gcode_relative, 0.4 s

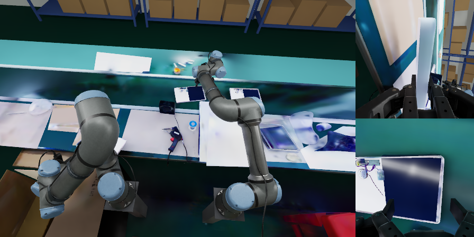R 850 -150 62, -5 23 -97, 20 -95 -23, 88. L 216 509 130, 87 -29 -40, 39 -10 92, 18. Camera -186 -10 1079, 57 2 -82, 7 -100 2

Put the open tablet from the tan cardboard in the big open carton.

T2 G91 G1 X0.5 Y2.9 Z0.5 A0.0 B0.0 C0.0 S0.2
